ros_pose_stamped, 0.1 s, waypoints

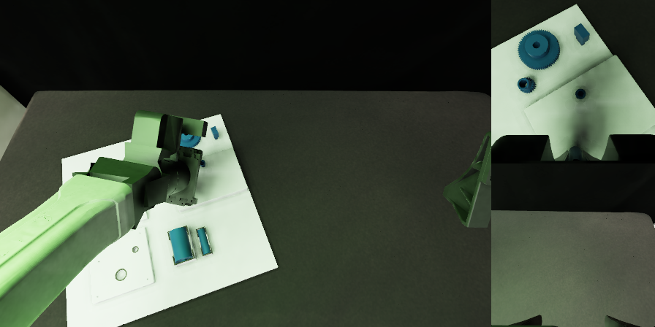R 336 -253 232, 73 -1 -68, -1 -100 1, 74. L 416 165 38, 50 -10 -86, -20 -98 0, 14. Camera 201 32 567, 47 3 -88, 1 -100 -2
right_pose: {position: {x: 0.3356, y: -0.2525, z: 0.2319}, orientation: {x: 0.916, y: -0.002, z: 0.401, w: 0.004}}
right_gripper: {position: 0.0740}
left_pose: {position: {x: 0.4160, y: 0.1651, z: 0.0381}, orientation: {x: 0.959, y: -0.098, z: 0.264, w: 0.027}}
left_gripper: {position: 0.0140}

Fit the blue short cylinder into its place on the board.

right_pose: {position: {x: 0.3354, y: -0.2525, z: 0.2315}, orientation: {x: 0.916, y: -0.002, z: 0.400, w: 0.004}}
left_pose: {position: {x: 0.4102, y: 0.1699, z: 0.0802}, orientation: {x: 0.959, y: -0.097, z: 0.264, w: 0.030}}
left_gripper: {position: 0.0000}
